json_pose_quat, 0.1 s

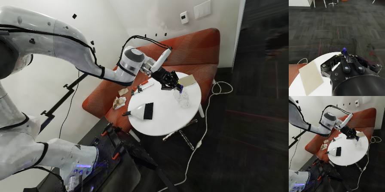R 634 -244 175, 10 -69 -72, -99 -17 2, 13. Camera 367 -524 574, 22 73 -64, 63 -61 -48
{"arm": {"position": [0.634, -0.244, 0.175], "rotation": [0.250, 0.711, -0.595, 0.279], "gripper": 0.013}}

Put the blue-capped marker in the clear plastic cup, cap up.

{"arm": {"position": [0.645, -0.246, 0.136], "rotation": [0.243, 0.711, -0.591, 0.295], "gripper": 0.000}}
